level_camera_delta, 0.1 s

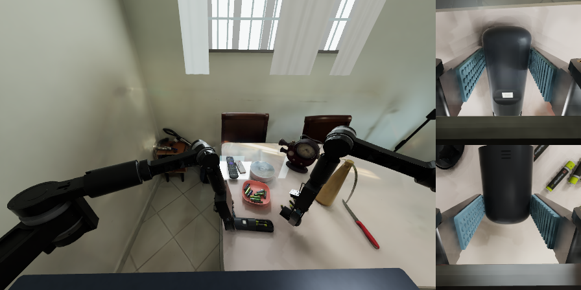R 317 561 305, 0 100 -1, 74 1 67, 50. L 67 605 308, 26 96 -2, 6 1 100, 46. Base. Camera 623, 0 57 82, 100 -1 0

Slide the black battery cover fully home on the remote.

R472503500500469499495 L499499503500500500484
